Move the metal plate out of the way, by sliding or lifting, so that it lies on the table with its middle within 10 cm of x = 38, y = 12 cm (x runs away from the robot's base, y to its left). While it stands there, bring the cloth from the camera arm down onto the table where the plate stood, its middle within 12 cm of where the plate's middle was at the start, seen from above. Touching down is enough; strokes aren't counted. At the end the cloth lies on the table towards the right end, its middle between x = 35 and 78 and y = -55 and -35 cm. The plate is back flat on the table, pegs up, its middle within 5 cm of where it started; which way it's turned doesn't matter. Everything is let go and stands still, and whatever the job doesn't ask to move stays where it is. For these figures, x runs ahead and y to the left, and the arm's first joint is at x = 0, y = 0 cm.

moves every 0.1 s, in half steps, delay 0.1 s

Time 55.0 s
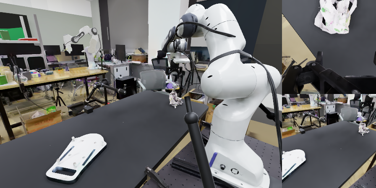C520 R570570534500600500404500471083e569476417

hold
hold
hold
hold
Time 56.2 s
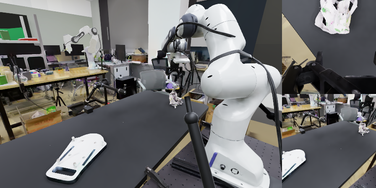C520 R571570534500600500404500471083e569476417

hold
hold
hold
hold
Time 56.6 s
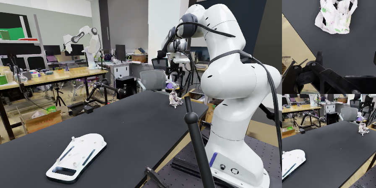C520 R571570534500600500404500471083e569476417

done
